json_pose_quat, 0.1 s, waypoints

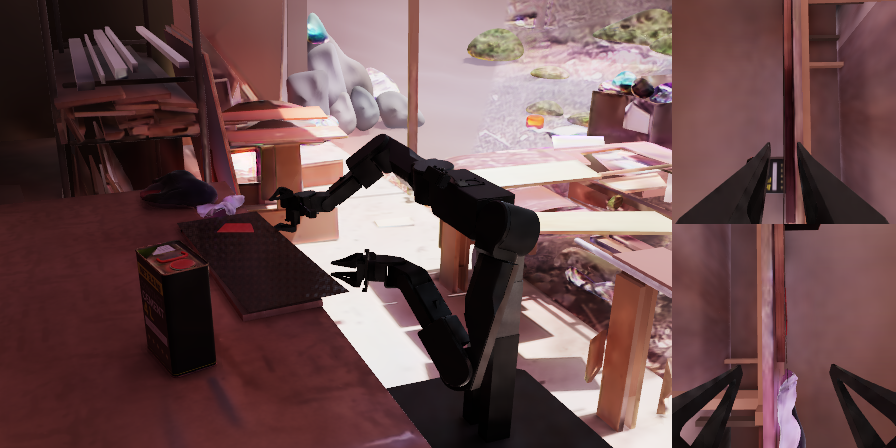R 504 -562 19, 90 44 -1, 1 0 100, 99. L 464 -76 19, 89 -46 1, 1 -1 -100, 30. Base. Camera 1079 1630 808, -32 -88 -34, -94 34 0
{"right": {"position": [0.504, -0.562, 0.019], "rotation": [0.372, 0.379, 0.601, 0.598], "gripper": 0.099}, "left": {"position": [0.464, -0.076, 0.019], "rotation": [0.369, -0.368, 0.601, -0.606], "gripper": 0.030}, "base": [0.000, 0.000, 0.000]}

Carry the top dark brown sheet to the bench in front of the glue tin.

{"right": {"rotation": [0.375, 0.378, 0.598, 0.599], "gripper": 0.097}, "left": {"rotation": [0.364, -0.368, 0.604, -0.606], "gripper": 0.029}, "base": [0.000, 0.000, 0.001]}
